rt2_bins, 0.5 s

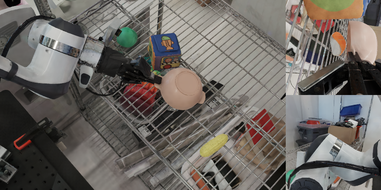R 652 46 65, 55 -74 -38, 21 -32 92, 4. Camera 342 -249 852, 29 33 -90, 75 -66 0

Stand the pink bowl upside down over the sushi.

0 128 128 128 129 128 127 64
